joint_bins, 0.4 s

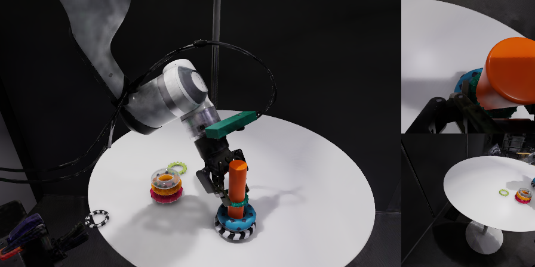R joints 3 32 -13 -116 -52 140 -55, 570 -204 104, -1 -63 -78, -100 -1 1, 64. Camera 178 -487 542, 61 63 -49, 72 -69 0

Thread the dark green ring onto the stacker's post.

128 136 128 130 125 132 134 68
